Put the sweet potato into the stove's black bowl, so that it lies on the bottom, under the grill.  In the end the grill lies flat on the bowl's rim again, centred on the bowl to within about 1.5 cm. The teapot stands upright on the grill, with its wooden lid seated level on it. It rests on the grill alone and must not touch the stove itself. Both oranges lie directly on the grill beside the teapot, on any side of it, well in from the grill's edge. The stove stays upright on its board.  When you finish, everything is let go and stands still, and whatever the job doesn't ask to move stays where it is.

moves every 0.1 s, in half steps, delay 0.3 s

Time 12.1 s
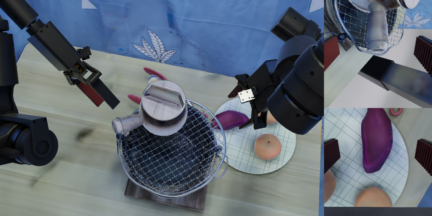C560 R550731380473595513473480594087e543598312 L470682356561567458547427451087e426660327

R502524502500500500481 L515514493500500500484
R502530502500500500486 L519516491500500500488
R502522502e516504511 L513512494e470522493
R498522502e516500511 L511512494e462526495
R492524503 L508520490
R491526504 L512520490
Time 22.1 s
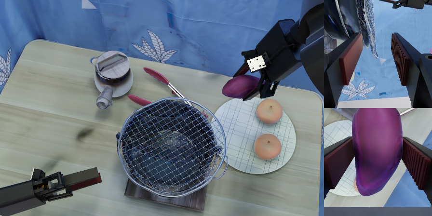C560 R549698379472595512469480593055e544570306 L461703325595498532500400492037e352663231

L459508499490474500500e507456458
L467508500492482501500e505466471
L480506500494488501500e505480483
L492502499e502490491
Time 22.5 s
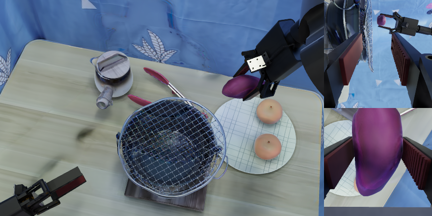C560 R549698379472595512469480593055e544570306 L451702325584498555499400497037e353652219

hold
hold
hold
hold
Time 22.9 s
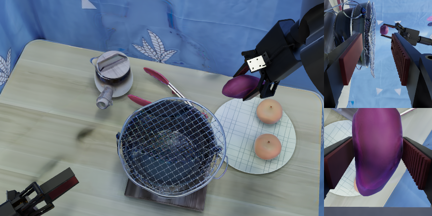C560 R549698379472595512469480593055e544570306 L448703324579500561500400501037e354648215

L520500507502500500500e501510508
L564502519504496497500e506532523
L618506521503496495500e513552540
L649512505497500496500e520560551
L648512487496504501500e521554547
L604508481496506501500e516536534
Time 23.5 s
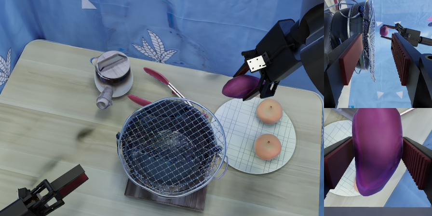C560 R549698379472595512469480593055e544570306 L460704328578498563500400498037e355653219

L543504490496504499500e507516515
L508500499
hold
hold
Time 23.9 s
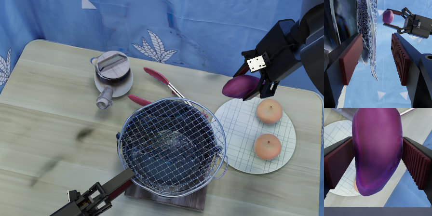C560 R549698379472595512469480593055e544570306 L481705325579500561500400500037e358661226

hold
L500500500500500500462
L500500500500500500462
L500500500500500500474
L500500500500500500493
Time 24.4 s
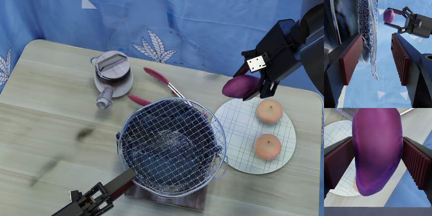C560 R549698379472595512469480593055e544570306 L482706325579500561500400500031e359661226

L500500500500500500493
L500500500500500500493
L500482500
L500464500
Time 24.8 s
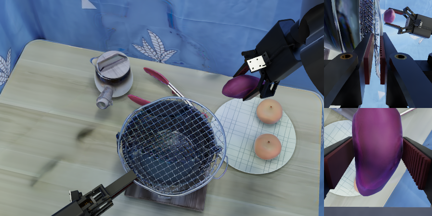C560 R549698379472595512469480593055e544570306 L482706325579500561500400501007e358661226

L502474500
L500494500
hold
hold
hold
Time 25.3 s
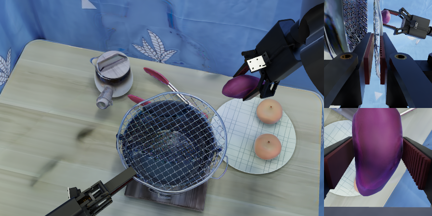C560 R549698379472595512469480593055e544570306 L482701326579500561500400501007e357660225

L448492538500488500493e496488489
L327476613498460498493e489458461
L233456650500442500493e487436441
L268458609502454502493e491444451
L394478544500480502493e496472478
